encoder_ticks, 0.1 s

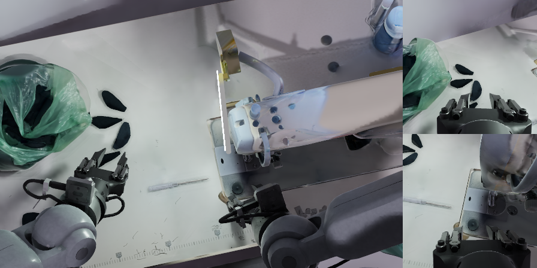R joints 4 45 -92 120 104 11 62, 360 -112 38, 51 9 -86, 18 -98 0, 47. L joints 0 -36 77 -109 -83 7 -38, 476 119 88, 66 -29 -70, -41 -91 -1, 39. Camera 92 32 1321, 30 -7 -95, -22 -98 0
2090,2555,1000,3418,3230,2170,2757,47,2047,1643,2919,809,1103,2133,1620,39

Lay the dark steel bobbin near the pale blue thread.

2085,2560,1002,3407,3231,2171,2753,46,2047,1643,2919,809,1103,2133,1620,40
